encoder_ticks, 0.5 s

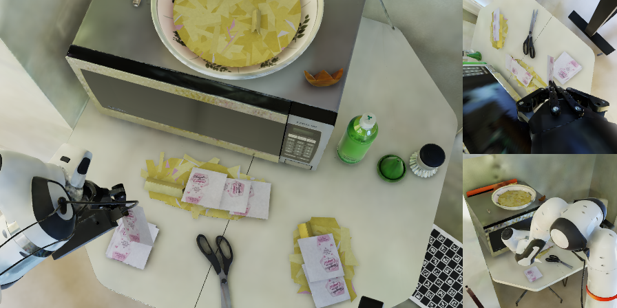R joints 32 14 -13 -133 -39 145 7, 517 114 149, 19 -37 -91, -66 64 -39, 2. Camera 372 -212 1218, 31 14 -94, 38 -92 -2
2415,2206,1897,535,1604,3697,2126,2

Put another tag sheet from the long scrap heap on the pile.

2470,2260,1884,578,1636,3613,2386,0
